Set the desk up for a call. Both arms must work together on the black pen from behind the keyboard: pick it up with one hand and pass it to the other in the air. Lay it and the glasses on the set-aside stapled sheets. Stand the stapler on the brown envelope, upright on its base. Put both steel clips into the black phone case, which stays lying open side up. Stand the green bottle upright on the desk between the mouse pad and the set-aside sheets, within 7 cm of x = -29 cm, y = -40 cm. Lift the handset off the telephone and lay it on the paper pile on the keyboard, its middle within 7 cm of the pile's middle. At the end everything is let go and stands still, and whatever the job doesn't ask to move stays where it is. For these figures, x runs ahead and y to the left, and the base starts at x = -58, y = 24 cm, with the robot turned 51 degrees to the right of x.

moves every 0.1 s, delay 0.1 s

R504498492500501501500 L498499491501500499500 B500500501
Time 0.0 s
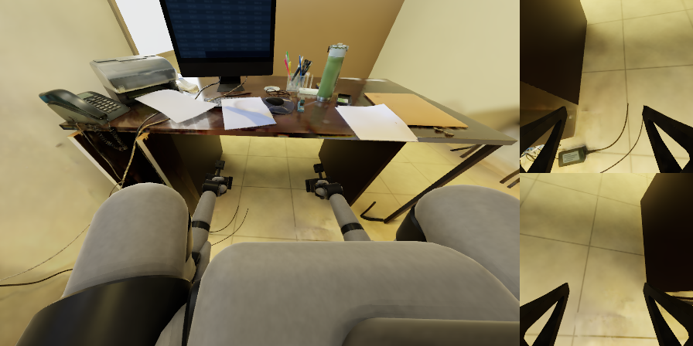C547 R579660383511566575598481502090e570607264 L445656386491565576598518496089e451606266

R506497484 L496499483501501499500
R515496468499503502500 L489502466501502498500
R521498455498504502500 L486503454501502497500
R525496445498505503500 L484504442501503496500
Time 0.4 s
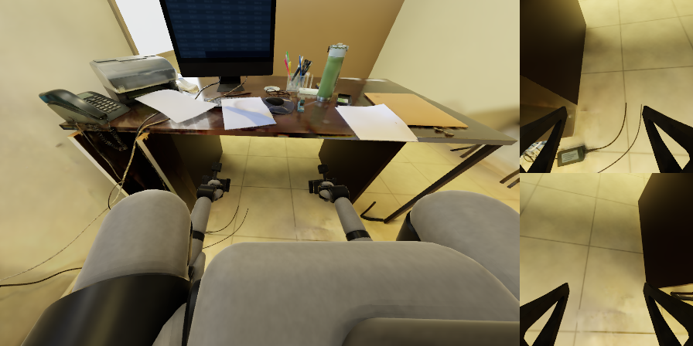C547 R582656375511565575599484499090e572609256 L442654378495562578599515495089e448608257

R526495439497505503500e499508445 L485505436502504495500
R529489440497505504500e498504448 L483498435502504496500
R528485445497505505500 L485492436502504495500
R533476455498505505500 L488474451503504494500
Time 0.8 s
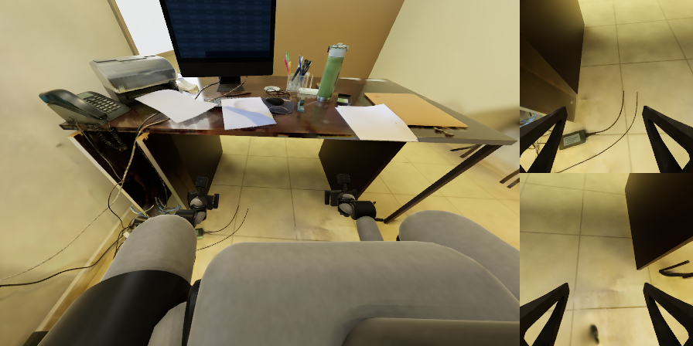C547 R595650353516567573599488490090e572611237 L434651354502558581599508491089e444608232

R534470462499505505500 L489462462503504494500
R536464470499505504500 L495460479503504495495
R536461476499504504500 L497466490501503497495
R536460479499504505500 L501479495500502497500
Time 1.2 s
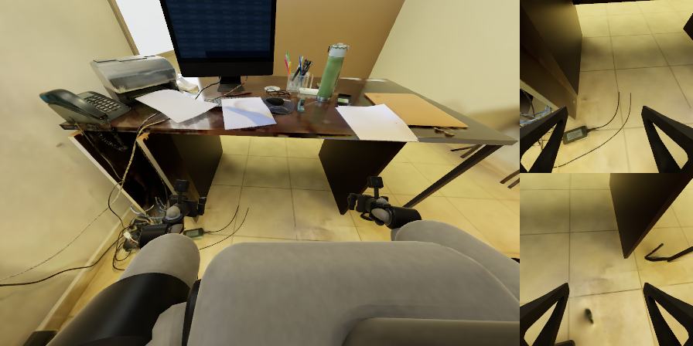C547 R612636337518569570598493481090e574610228 L429635341510553584599502487086e444605217

R536460481499504505500 L498483497
R528464487500503504500e520490504 L500494497
R523470490501502502500e520489502
R517481492500501501496
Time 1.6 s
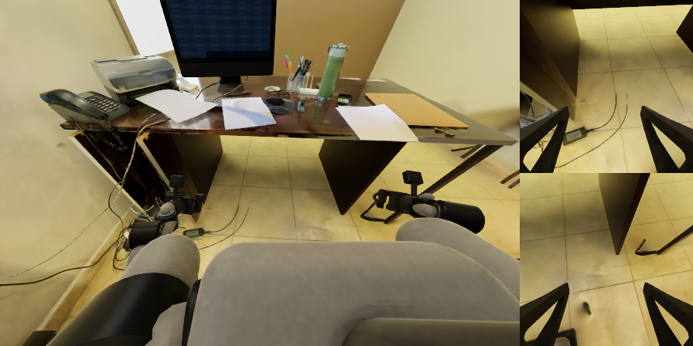C547 R625621329518570569597499475090e579607228 L429629341512553584599501485085e443605216

R514489493499502501500
R503496499 Le496497499
R501498501 Le495497499
L498501500
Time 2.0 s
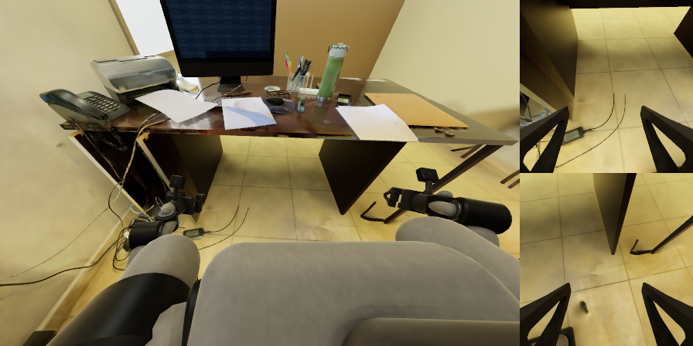C547 R630617327520570568596499473086e582605229 L430630340513553584599499485085e443605216

L498501501
L499500501
hold
hold
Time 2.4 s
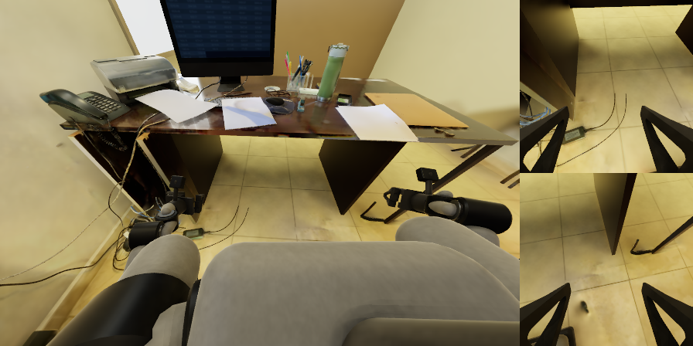C547 R630617327520571568596499473086e583605229 L430630340512553584599500485085e443604216

hold
hold
R500493500e501492500 L500493500e500493500
R500486500e501486500 L499486500e500486500
R501480500e500480500 L500480500e500480500
